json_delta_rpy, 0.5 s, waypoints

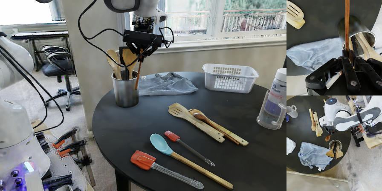R 521 20 271, 22 38 -90, -68 72 14, 11. Camera 10 -572 495, 59 67 -46, 74 -67 -2

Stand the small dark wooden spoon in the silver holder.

{"arm": {"position": {"x": 9.2, "y": 130.0, "z": 53.4}, "rotation": {"roll": 10.3, "pitch": -19.4, "yaw": 14.0}, "grip": 0.00}}
